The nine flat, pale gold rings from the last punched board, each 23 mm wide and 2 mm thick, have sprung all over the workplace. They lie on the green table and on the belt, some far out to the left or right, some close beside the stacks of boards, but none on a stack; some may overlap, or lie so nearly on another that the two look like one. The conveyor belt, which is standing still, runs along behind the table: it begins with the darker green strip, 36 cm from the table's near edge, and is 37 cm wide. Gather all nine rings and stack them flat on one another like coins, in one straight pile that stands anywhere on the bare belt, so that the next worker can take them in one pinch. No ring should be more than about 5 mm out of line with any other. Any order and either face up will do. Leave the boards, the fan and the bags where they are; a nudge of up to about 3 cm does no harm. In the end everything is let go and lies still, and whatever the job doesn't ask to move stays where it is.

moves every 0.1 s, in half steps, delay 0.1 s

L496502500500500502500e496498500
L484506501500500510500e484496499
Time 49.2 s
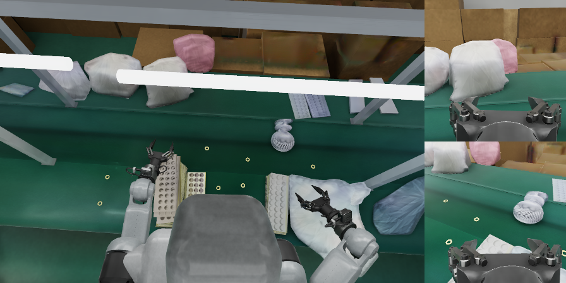C564 R609766314468556577592499539090e574746191 L443763378516526595598502483090e421759221

L464512502501498522500e468490498
L446518501502498532500e452484496
L436520501504498540500e438478495
L422518502506500548500e424470496
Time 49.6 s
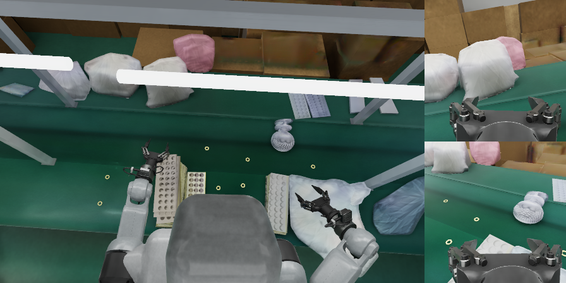C564 R609766314468556577592499539090e574746191 L433764378509526596596524485090e412756221

L416514502507502556500e412460498
L408504504509504564500e404450503
L414492506511508570500e400438505
L418482506514512575500e396426509
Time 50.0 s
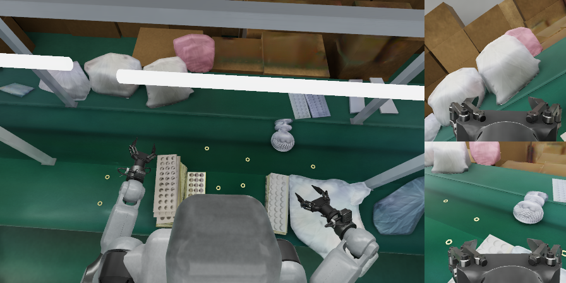C564 R609766314468556577592499539090e574746191 L415764380501520598575564486090e394745221

L432470507514520579500e395414513
L446466507514526581500e397400519
L464462506516532581500e401388527
L484470501514540581500e410378534
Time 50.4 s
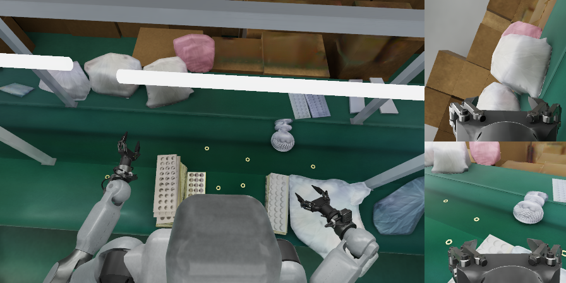C564 R609766314468556577592499539090e574746191 L405755381510510599524596488090e373726225

L500480496512546584500e420370542
L510494490508552584500e432362549
L517510477504556580500e447358557
L516524467500560578500e461354562
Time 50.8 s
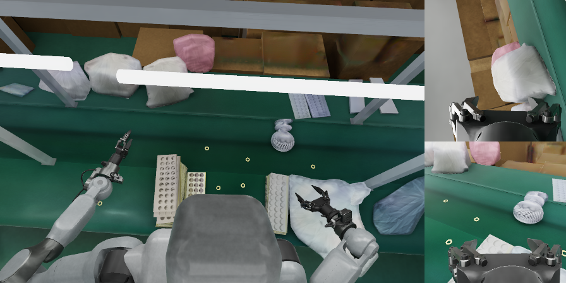C564 R609766314468556577592499539090e574746191 L408752379539516591462592500090e359698235

L510542455492562576500e477354569
L493552446488562575500e492356572
L471554439484560573500e507364570
L465558434477562571500e522374575
